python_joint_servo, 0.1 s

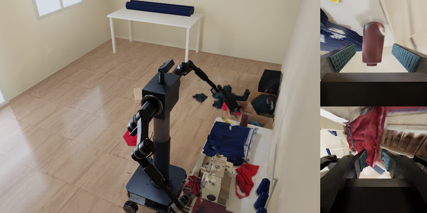R joints -35 29 -49 139 80 -40, 384 -418 10, -12 70 -71, 13 -70 -71, 36. L joints 42 9 -72 -11 -36 119, 578 544 83, 74 -45 -51, 52 85 0, 82. Camera 671 -1574 1574, -33 75 -57, 92 40 0
right.servo_j([-0.616, 0.510, -0.856, 2.431, 1.404, -0.707])
right.gripper.move(0.036)
left.servo_j([0.726, 0.166, -1.255, -0.187, -0.630, 2.083])
left.gripper.move(0.082)

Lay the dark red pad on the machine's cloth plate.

right.servo_j([-0.618, 0.516, -0.852, 2.432, 1.404, -0.709])
left.gripper.move(0.084)
